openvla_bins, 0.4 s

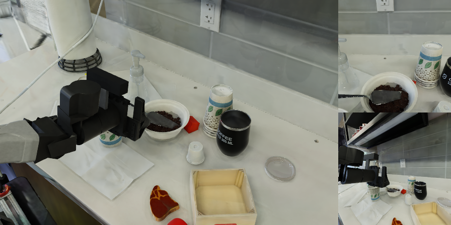R -84 12 830, 56 -33 76, 82 38 -43, 74. Camera 696, 0 -77 -64

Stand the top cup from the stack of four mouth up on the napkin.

165 120 135 128 127 128 255
